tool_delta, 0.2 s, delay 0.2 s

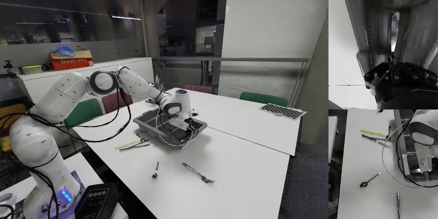R 126 595 830, 13 98 12, -71 1 70, 9. Camera 650, -3 42 91, 100 7 0

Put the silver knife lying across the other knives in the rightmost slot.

R500500499500500500515
